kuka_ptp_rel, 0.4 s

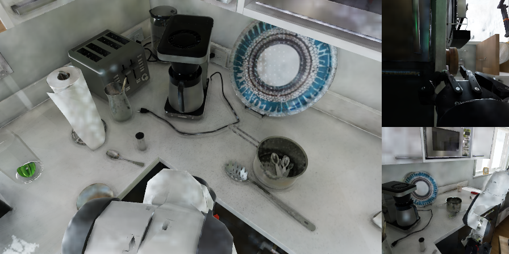R joints 4 18 -8 -152 95 88 -82, 369 244 25, 12 99 0, 0 0 100, 40. Camera 119 -63 823, 62 12 -78, 18 -98 0

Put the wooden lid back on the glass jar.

PTP_REL {A1 0.30, A2 -0.06, A3 -0.36, A4 0.00, A5 -0.04, A6 -0.10, A7 0.08}
